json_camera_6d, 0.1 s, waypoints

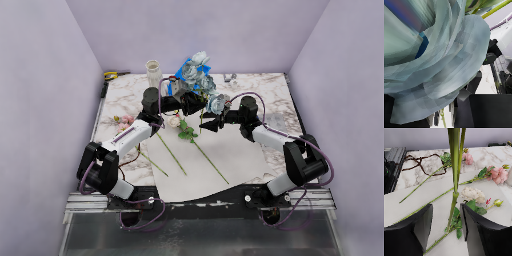R 44 -31 881, -100 -3 5, 5 -87 49, 40. L 49 -100 783, 98 -21 -4, 16 85 -50, 13. Camera 970, 1 -49 -87
{"right": {"position": [0.044, -0.031, 0.881], "rotation": [-0.031, -0.489, -0.872, 0.051, -0.872, 0.487], "gripper": 0.040}, "left": {"position": [0.049, -0.100, 0.783], "rotation": [-0.140, -0.482, -0.865, 0.165, 0.850, -0.501], "gripper": 0.013}}

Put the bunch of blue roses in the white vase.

{"right": {"position": [0.073, -0.031, 0.883], "rotation": [-0.041, -0.513, -0.858, 0.075, -0.857, 0.509], "gripper": 0.040}, "left": {"position": [0.050, -0.097, 0.783], "rotation": [-0.143, -0.480, -0.865, 0.140, 0.856, -0.498], "gripper": 0.000}}
